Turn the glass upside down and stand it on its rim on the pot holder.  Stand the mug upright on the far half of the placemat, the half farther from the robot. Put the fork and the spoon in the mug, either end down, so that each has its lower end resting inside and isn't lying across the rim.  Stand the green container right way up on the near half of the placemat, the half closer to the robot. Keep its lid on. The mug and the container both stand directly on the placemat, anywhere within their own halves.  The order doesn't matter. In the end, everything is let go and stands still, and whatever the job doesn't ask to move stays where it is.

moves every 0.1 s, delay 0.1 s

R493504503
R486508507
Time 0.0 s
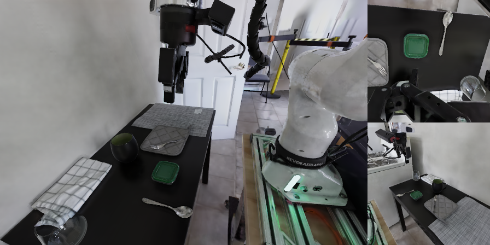C532 R488534334488598487479485403084e613449329

R470517514499499499500
R457523521499498498500
R441531529498497497500
R428537535497496496500
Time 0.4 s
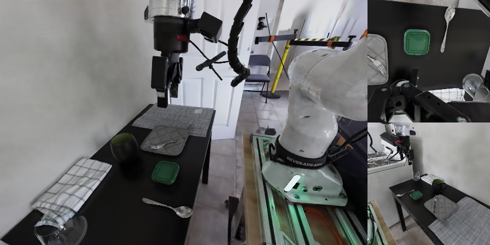C532 R481539337488598486479484403084e603446331

R420542539497496496500
R416546540497496495500
R415548539497496496500
R415549537497496496500
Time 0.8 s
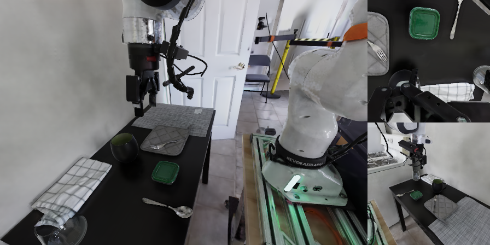C532 R461551348492598484482483403084e576442336

R416550536497496497500
R418551535496497497500
R426551531497497498500
R434551528497497498500
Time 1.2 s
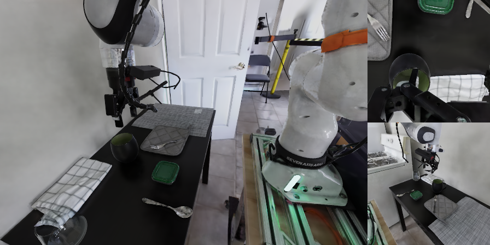C532 R441566357496598482483481403084e548447342

R451549518498498499500
R465547510
R477537504
R485528501
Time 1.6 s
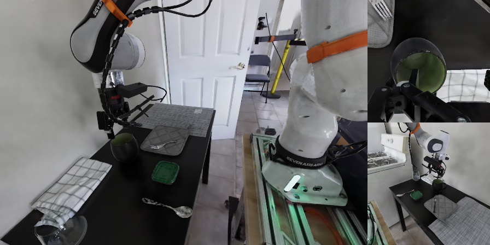C532 R431582361499598481484481403084e532456345

R488514500498499502500
R490504500498499503500
R490498501499499503500
R491496501
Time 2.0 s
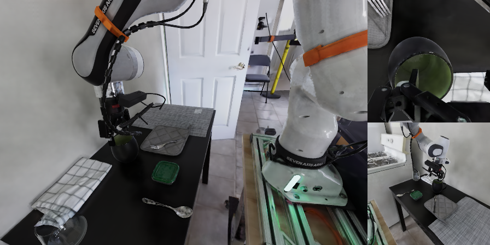C532 R430586361499598480484480403084e529458346

R492497501
R493497501
R495498501
R497499501
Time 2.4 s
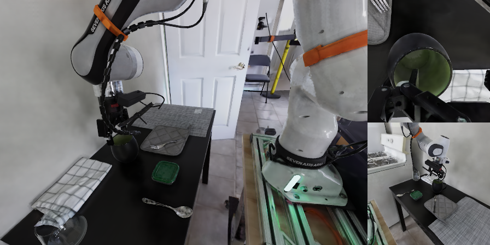C532 R429585361498598480485480403084e529458346

R498500501
hold
hold
hold
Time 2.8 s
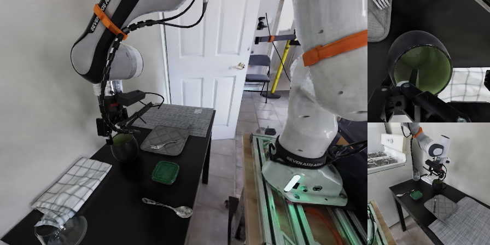C532 R428585361497598480485479403084e528458346

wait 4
R499507498500500500460
R498515496500500500460
R497523493500500500460
R496527492500500499460
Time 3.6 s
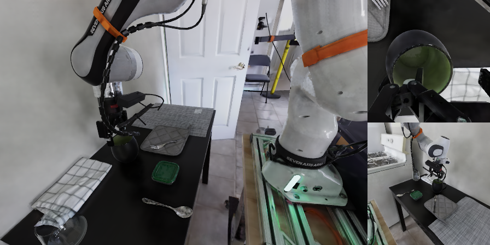C532 R428588361497598480485479403063e527460346

R497524493500500499460
R496518495500500500460
R497509498500500500460
R498503499500500500465
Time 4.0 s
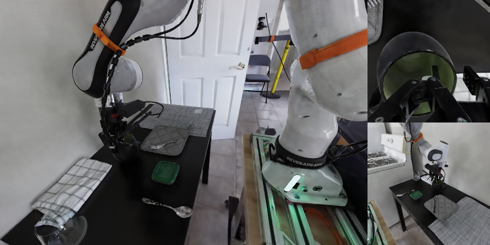C532 R427594359497598479485479403026e524462347

R498499499500500500474
R499498499500499500483
R500499499500499500492
R501499499500500500492
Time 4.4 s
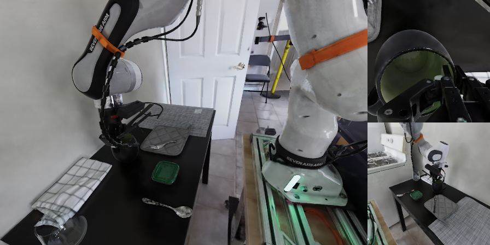C532 R427594359497598479485479403008e523463347

R501490500500500500492
R501482500
R503471509500502500492
R507460519500503499493
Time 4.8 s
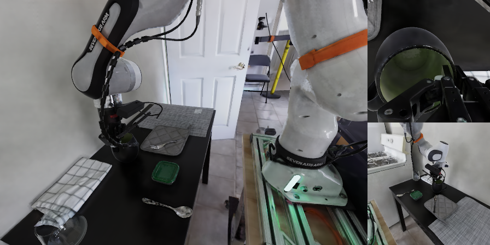C532 R426593359496598479485479403008e524462347

R513457541500507499493
R517458560500510499493
R521464575501513499493
R523469581500514498493
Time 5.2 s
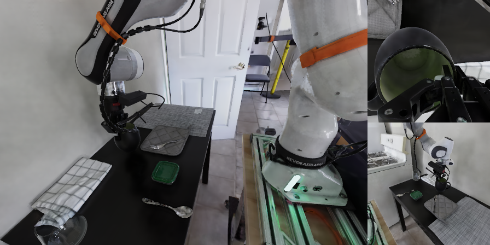C532 R428585374494598480477480405008e527460350

R523475582500514498493
R521479580500514499493
R519483579499514499493
R516488579499514499493
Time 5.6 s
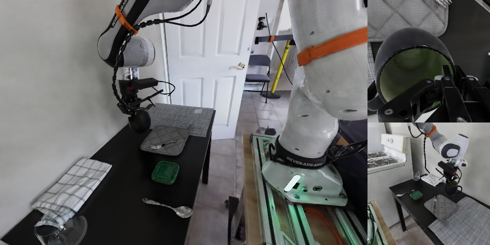C532 R435581400492598482463481409008e530460357

R514494580499513499493
R512500582499513500493
R511505581499513500493
R511508581498513499493
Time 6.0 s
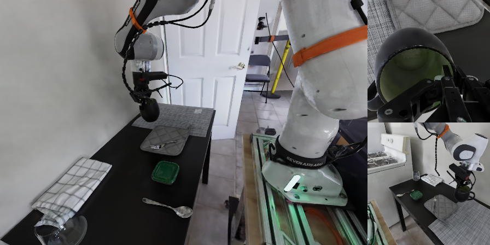C532 R441581425489598483450480416008e529464365

R509511573498512499493
R506513565499510499493
R501519545499507499493
R498524527499504499493
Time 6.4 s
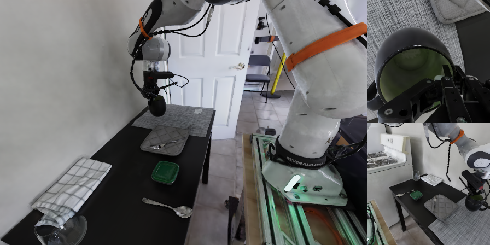C532 R445586443487598484441480422008e527471373

R495521512
R495516505
R495505504
R496498505
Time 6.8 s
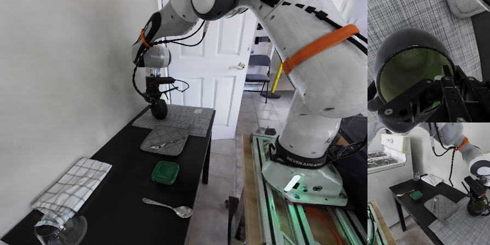C532 R445593447488598483438479424008e524477377

R498498504
R498498503
R499498503
R499498503
R499498503
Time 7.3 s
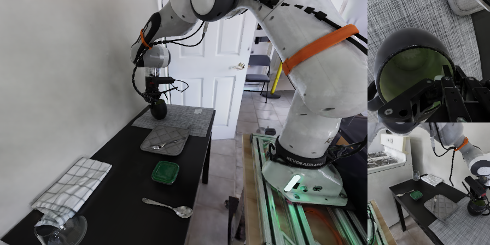C532 R444593448488598483439479424008e524478377

R500498502
R500498502
R501498501
R501498500
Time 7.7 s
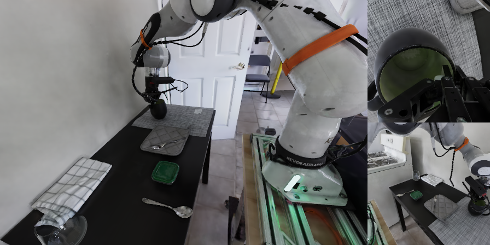C532 R444593449487598484439479424008e524478377

R501498499
R501498499
R501498499
R501498499
R501498499
hold
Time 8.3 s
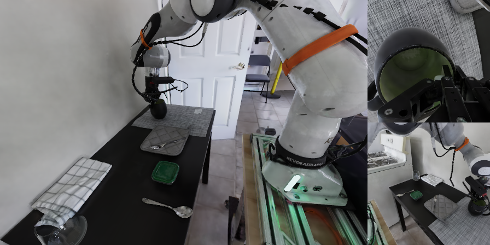C532 R444593449488598483439479424008e524478377

hold
R501499499500500500540
R501499499500500500540
R502490501500500500540
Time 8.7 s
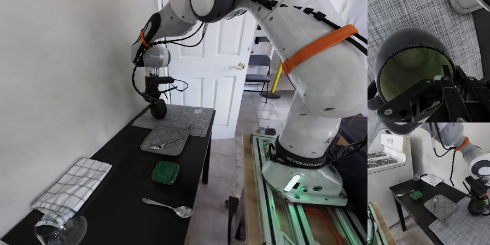C532 R444593449487598484439479424017e524478377

R504483501500500500540
R507472501499501500540
R510464501499502499540
R514469491496510498540
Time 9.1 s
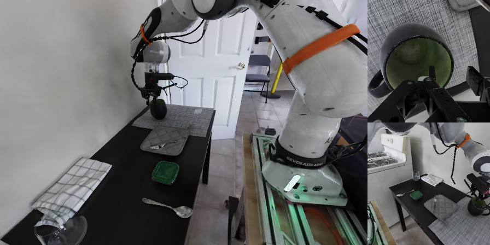C532 R444585450486598483439478424052e525476376

R517478481494519496531
R521493466490530494523
R525504453486537492514
R527510443484543490506
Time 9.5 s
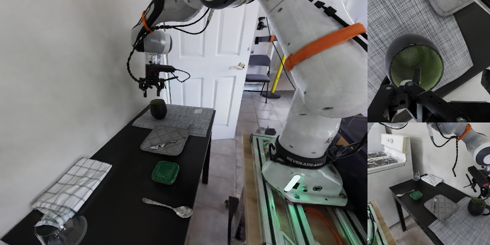C532 R447578446486597479422476442084e529470374

R529511439483545489500
R530509437482547488500
R532507437482547487500
R533506437482547485500
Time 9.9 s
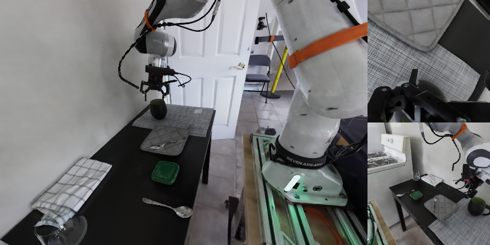C532 R453581431484593468403479487084e532465369

R533506437482547484500
R532505437482546482500
R532506437481546482500
R532506437481545480500
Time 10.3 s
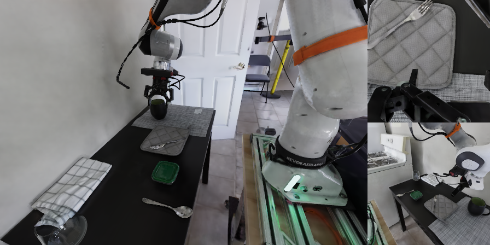C532 R460582415483589458406498534084e536459364

R532506438481545479500
R532507438481544478500
R531508439481543477500
R532511439481542476500
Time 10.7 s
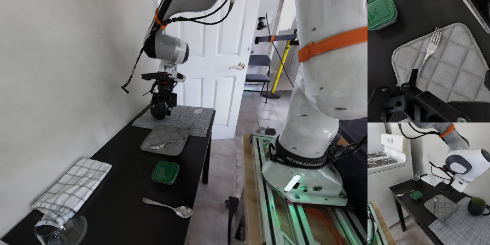C532 R466584399481584449431526568084e539455360

R532513440480542475500
R531515440480541473500
R531516441480541472500
R530518442480539471500
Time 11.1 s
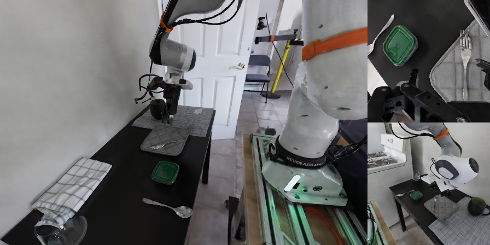C532 R472587386480578441467551579084e542453357

R530520443481538471500
R523526442484531475500
R516531442488524480500
R506534446493515487500
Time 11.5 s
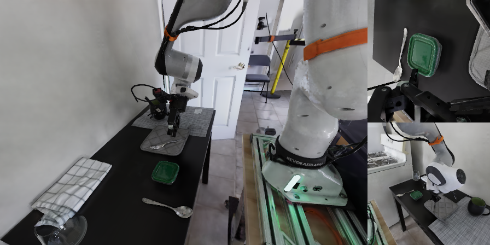C532 R478593368477570432512571569084e541453355

R500538452498509491500
R499536464501505493500
R501533473502503495500
R504524485503502496500
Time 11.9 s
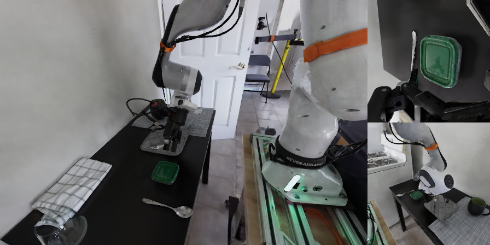C532 R476601354476568431519573565084e537454354

R506518494503502497500
R507513499503502497500
R507511501503502498500
R507511500503501498500
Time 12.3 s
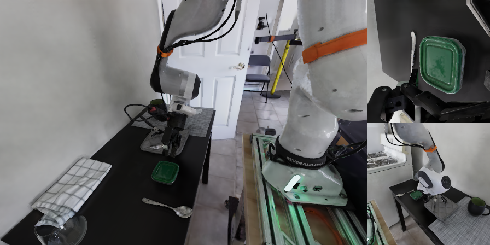C532 R476602353477568431521573565084e535456353

R508511500503501498500
R508509499503501498500
R506507498
R503504498
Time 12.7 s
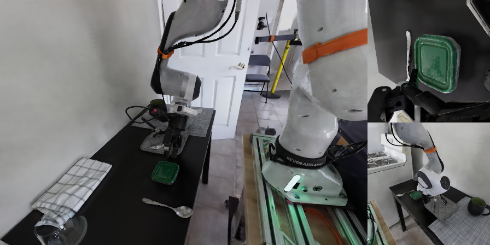C532 R477605353477570433523571567084e534456353

hold
hold
hold
hold
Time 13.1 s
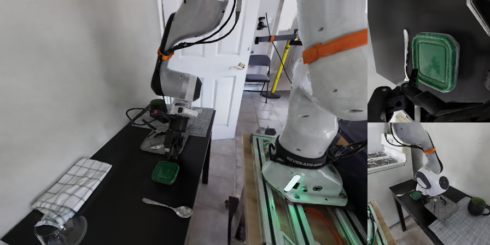C532 R478605353477571433523570567084e534456353

hold
R498503500499498500460
R496508500499497500460
R495510500499496500460
R493512500499496500460
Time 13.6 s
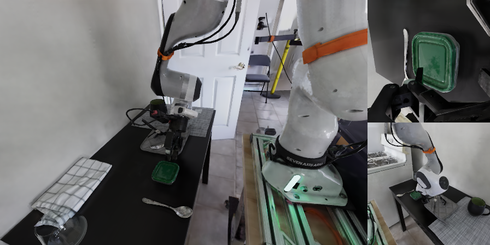C532 R478606353478571433522570567063e534456353

R494510501499497500460
R494507501499498500460
R495504502499498500460
R495502502499499500465
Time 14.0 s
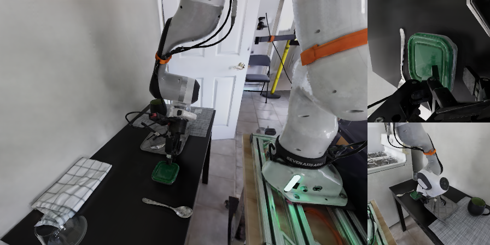C532 R477608352479571433521570568031e532458353

R496501501499499500474
R497502502499499500483
R498494502499499500486
R499486502499499500486
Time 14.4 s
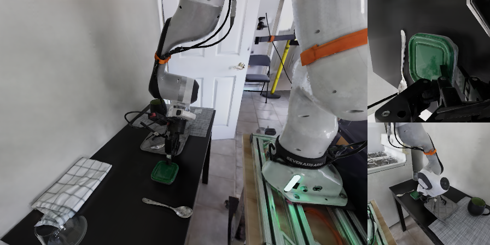C532 R476608353479571433520570568014e532458353

R504474511500500499486
R509463519500502499490
R517458539499506499490
R523457555499509499490
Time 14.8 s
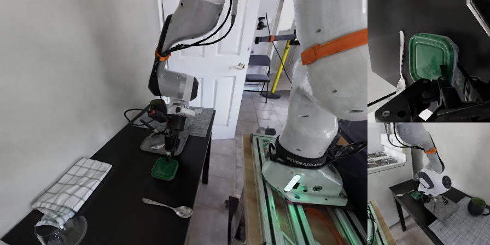C532 R476604358479572434521569569014e534456354

R531462567499511499490
R535466572498512499490
R535471573498512499490
R533474573498512499490
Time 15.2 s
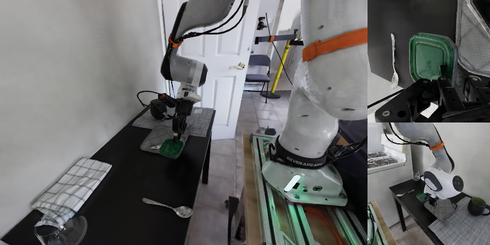C532 R485597380472573438528568568014e541454358

R531478573498512499490
R530482573497511499490
R530488575497511498490
R531494576497511498490
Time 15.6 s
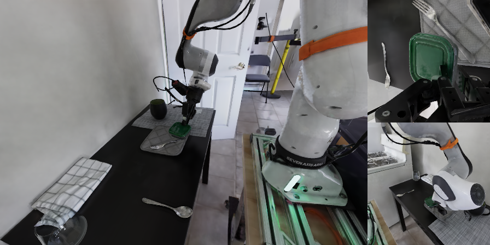C532 R494592403463573443536568564014e545455365

R531500577496510498490
R532503578496510498490
R531507578496509498490
R531509579496510499490
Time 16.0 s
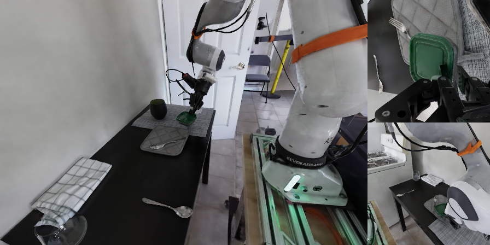C532 R503592427457573447543568559014e544461375

R529512579496510500490
R527514580495510501490
R524517573495510501490
R521521567495509501490
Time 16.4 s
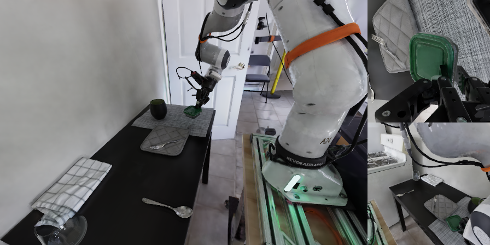C532 R513596449452573451549568554014e544471388

R513526547495506500490
R505530530495504500490
R499526515496502500490
R496519508496502500490
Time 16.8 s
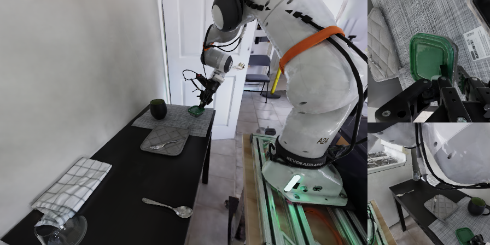C532 R517605460450572452551569551014e544482397

R497508505497502501490
R499501505
R500501504
R501500504
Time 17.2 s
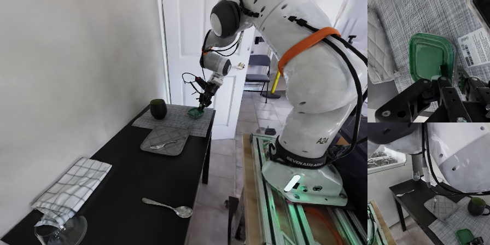C532 R516607461449571451550570550014e544485399

R501500504
R501500504
R501500504
R501500503
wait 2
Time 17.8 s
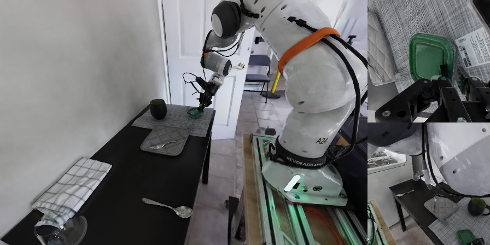C532 R516607462448570452551571548014e545486400

hold
hold
hold
R500500499500499500540
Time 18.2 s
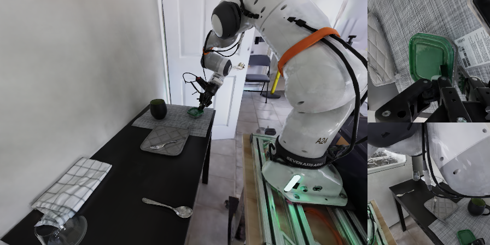C532 R516607462448570452551571548014e545486400

R500500499500499500540
R504494503500499500540
R509487507500499500540
R515476513500499500540
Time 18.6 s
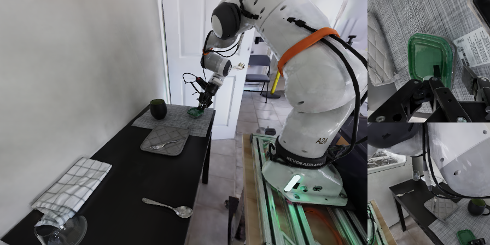C532 R516607462448571452551571548036e545486400

R521468516500499500540
R516466506503496501534
R508468493506494503526
R492471470511488506517
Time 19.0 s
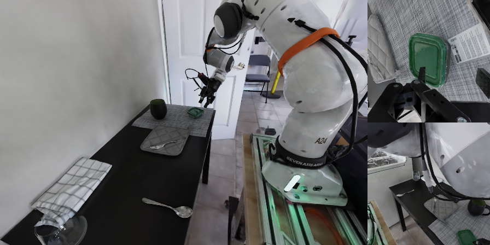C532 R520601467448571453550570550075e547484400

R480474450515484509508
R470478431521480510500
R463480417525477511500
R461482407527475512500
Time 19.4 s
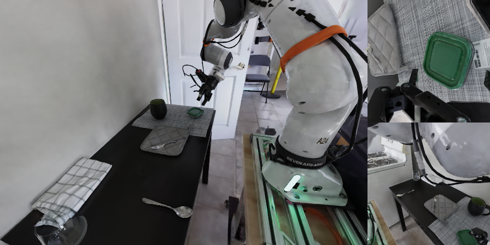C532 R512597457449574456534564568084e545474391

R461482402527474513500
R464485402527474513500
R466488404527474514500
R468493406527474513500
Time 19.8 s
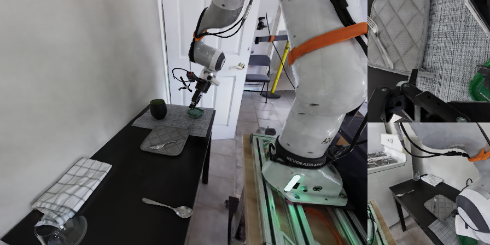C532 R497596434452579462507546588084e544460375

R469498407527474512500
R471502409526473511500
R472506412526473510500
R477510421525475508500
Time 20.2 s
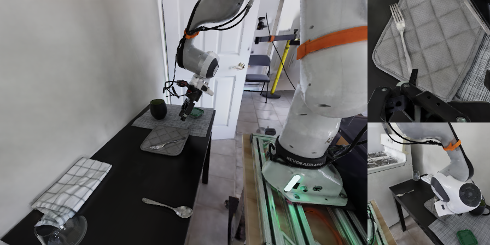C532 R483598410451582470478523595084e545453363

R481513429523477506500
R489522448517482504500
R495529464512487502500
R501530482508492501500
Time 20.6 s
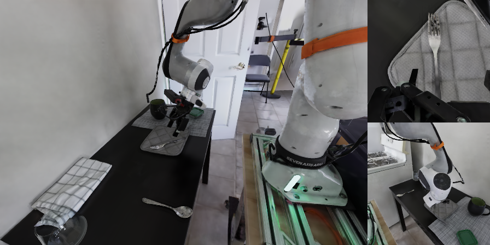C532 R473603392451583474460505592084e542453357

R505531492506496499500
R506522499505497499500
R505513501504498499500
R505506501504498499500
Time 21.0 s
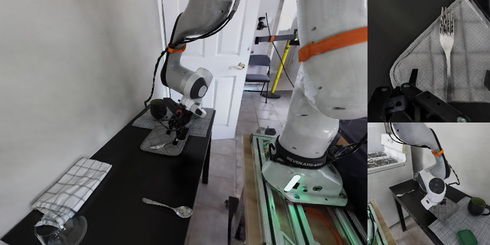C532 R474610389451584475458503591084e537456358

R505501501504498499500
R505500500504498499500
R506500499504498499500
R506500498503498499500
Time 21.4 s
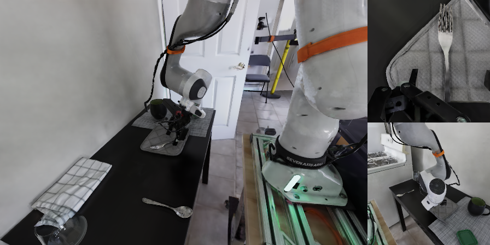C532 R473611390452584476458501591084e536456358

R505499497
R505499496
R505499496
R504498498
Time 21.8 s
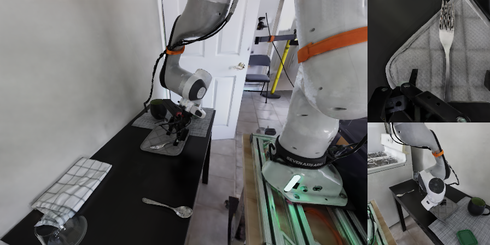C532 R474612390453585477456500590084e536456358

R502497499
R501496500
R500496501
R500496501
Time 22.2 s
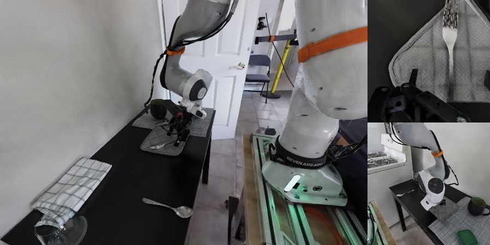C532 R475612389453585477456500590084e536456358

R500498501
hold
hold
hold
